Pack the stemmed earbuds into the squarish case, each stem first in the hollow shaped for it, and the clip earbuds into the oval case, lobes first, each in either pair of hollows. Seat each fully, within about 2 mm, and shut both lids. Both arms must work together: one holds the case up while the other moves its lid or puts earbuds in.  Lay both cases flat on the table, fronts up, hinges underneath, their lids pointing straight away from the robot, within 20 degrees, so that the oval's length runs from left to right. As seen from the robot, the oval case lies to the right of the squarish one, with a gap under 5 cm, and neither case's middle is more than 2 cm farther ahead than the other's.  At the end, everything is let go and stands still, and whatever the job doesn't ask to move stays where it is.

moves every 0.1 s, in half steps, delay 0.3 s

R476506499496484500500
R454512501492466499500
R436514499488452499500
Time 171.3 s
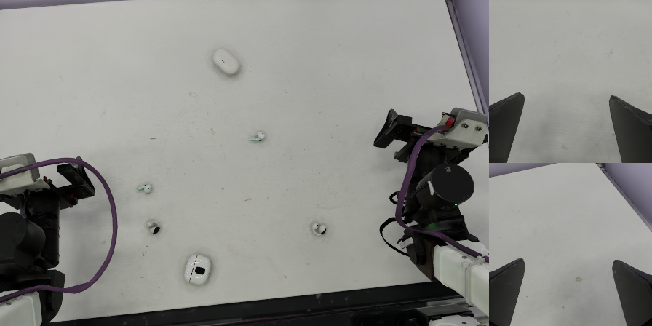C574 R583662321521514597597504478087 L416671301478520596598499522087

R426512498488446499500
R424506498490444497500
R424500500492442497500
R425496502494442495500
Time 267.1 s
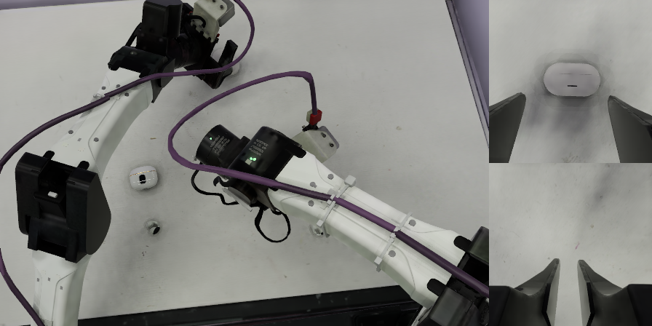C574 R513670291524591533558514420017 L491680362557560556571498430084

R508514481492500499500 L516502504506506497500
R508512483492500499500 L510504499502506498500
R505506488 L506502501
R503500494
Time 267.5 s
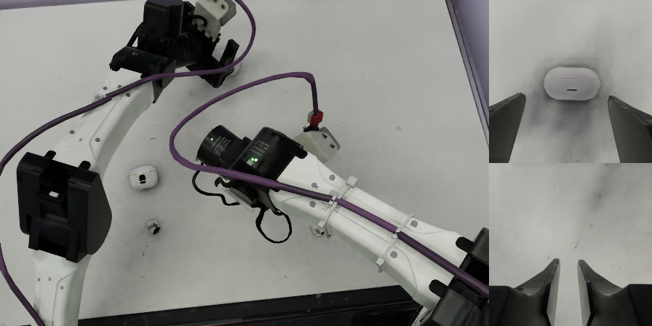C574 R513671291523592532558513420017 L492680363558558557571499429084

R502498496
R504500498
R504500498 L498494502
R504502498 L498492502
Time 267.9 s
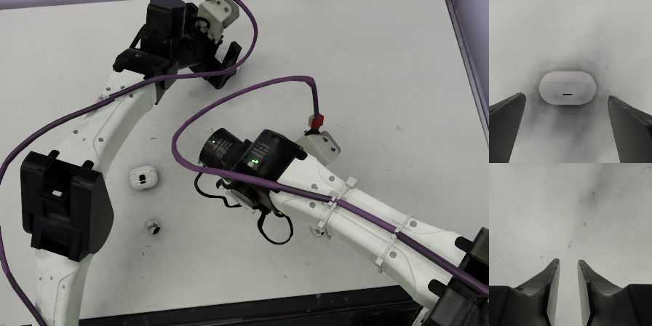C574 R513672289523593530558511419017 L493681363560557556569499427084

L498492502
L498492502
L498492502
L498494502
L496498500
hold
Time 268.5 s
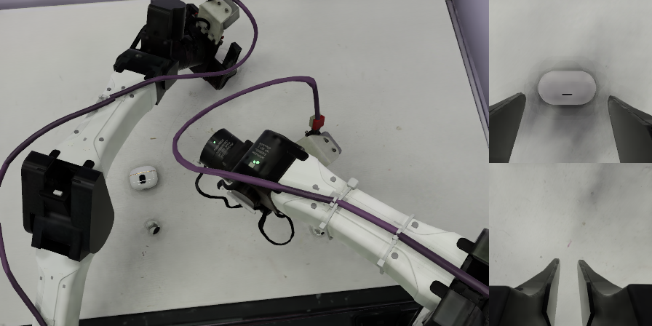C574 R514672289523593529558511419017 L493681363560557556569499427084

L498502496
hold
L504510502
L509518509500498500500
L509526509
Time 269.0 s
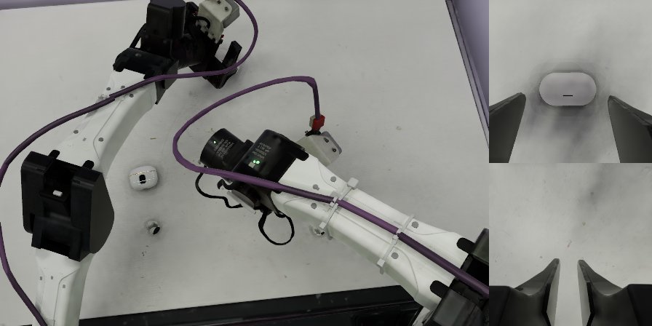C574 R514672289523593529558511419017 L493680363560557556569500427084

L507536507
L506538503
L508526505
L508524505
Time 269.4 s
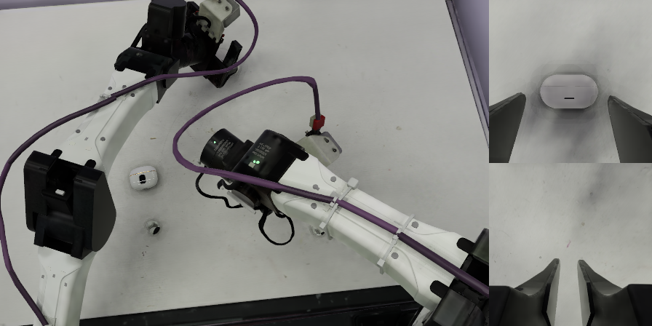C574 R514672289523593529558511419017 L493682364560557556569499427084

L506526505
L506532503
L506538501
L504540498
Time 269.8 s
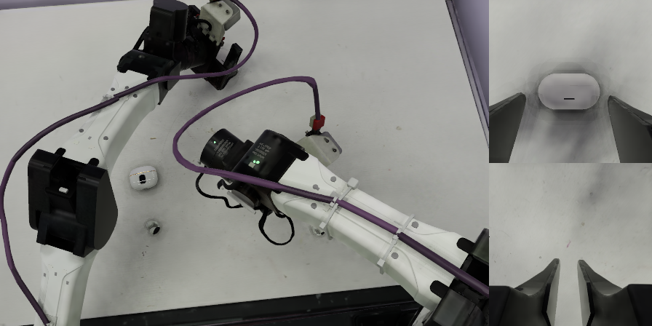C574 R514672289523593529558511419017 L494684364560557556569499427084

L504536498
L504530498
L504524498
L504522498
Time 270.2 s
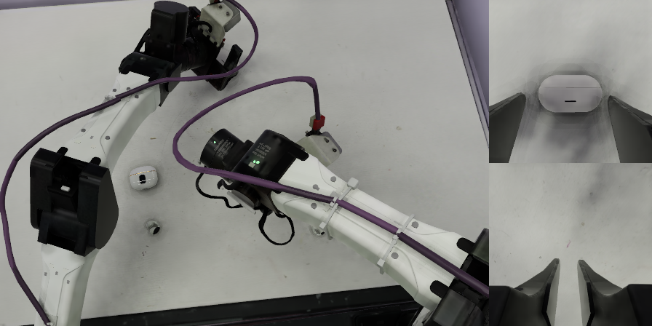C574 R514672289523593529558511419017 L494685365560556557569500427084

L504522498
L504520498
L502514500
L500508500
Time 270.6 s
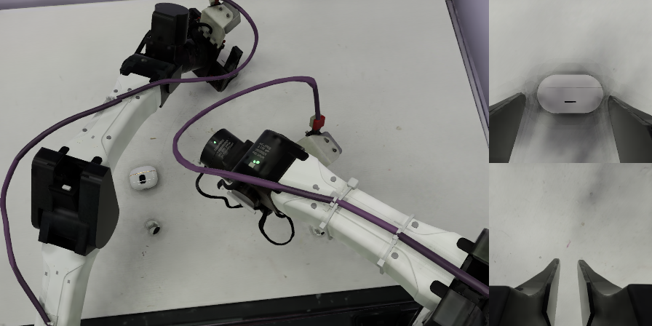C574 R514672289523593529558511419017 L494687365560556557569500427084

hold
L498498502
L498494502
L500494502
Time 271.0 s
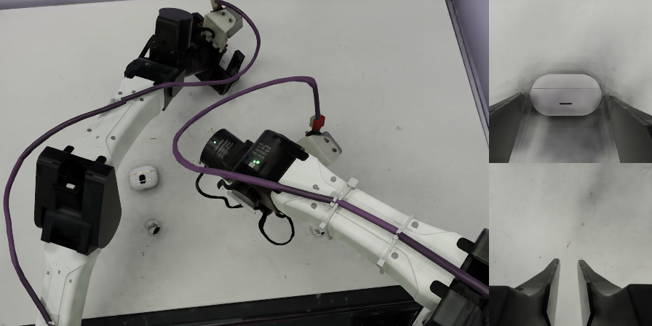C574 R514672289523593529558511419017 L495689364560557556569500427084

L500494502
L500494502
L500494502
L500494502
L500494502
L500494502
L500494502
L500494502
L500494502
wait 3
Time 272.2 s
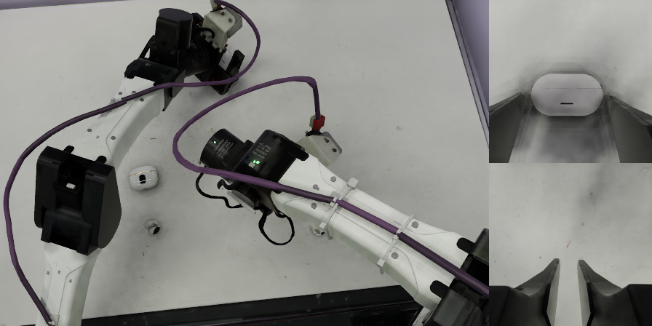C574 R514672289523593529558511419017 L494689364560557557569500428084

hold
L500502498
L500504496
L500502496500500500460
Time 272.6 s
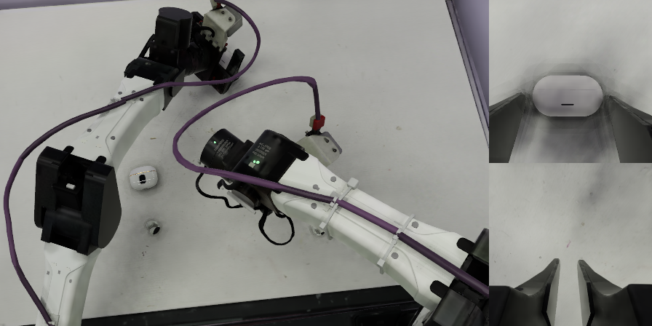C574 R514672289523593529558511419017 L494689364560556557569500428084

L500502498500500500460
L500504498500500500460
L500502498500500500460
L500504496500500500460
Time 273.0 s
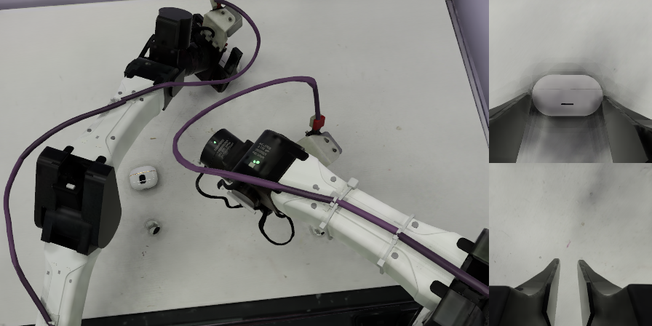C574 R514672289523593529558511419017 L494689364560557557569500428070

L500502498500500500460
R512498499500504502500 L500490496
R523496496502508504500 L501478494498500500490
R549492491499516508500 L503468494500502500490
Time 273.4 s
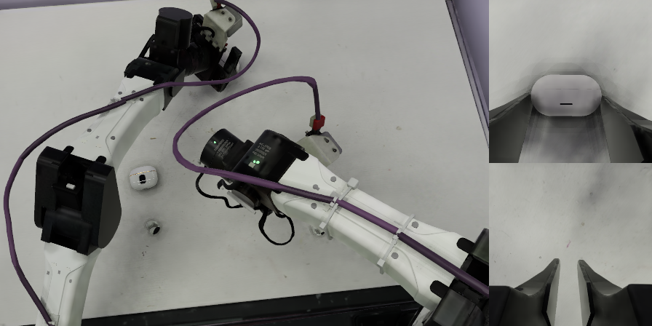C574 R514672289523593529558511419017 L494689364560557557569500428069

R566486489501524514500 L507456495502504498490
R549484493502522516500 L507454495
R547486491500524520500 L519446476506514499490
R545492489497526524500 L533438457510524497490
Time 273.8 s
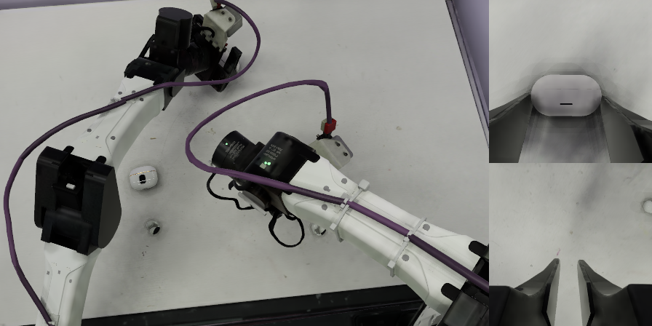C574 R520672287526593527555509417017 L494689364560557557569500428069

R556500484495530524500 L544430442515532496490
R558496486495532524500 L560428430519538492490
R545492489497528526500 L570424429523542490490
R537494490497526524500 L570422431525544489490
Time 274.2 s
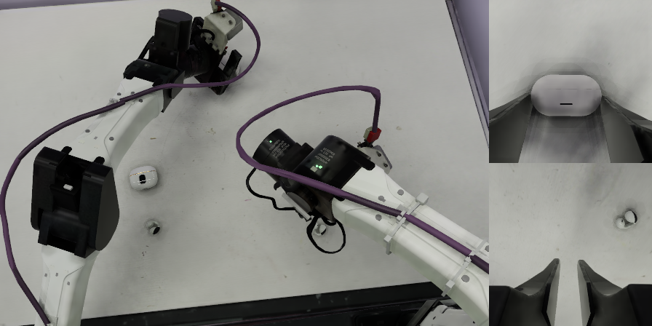C574 R533670286525594524544512411017 L495689361561558554567499426069

R531498491497524524500 L571418435528544487490
R527498495497522524500 L571418435528544485490
R523498496497522524500 L569422435528544485490
R520498498497520524500 L574426431526544485490
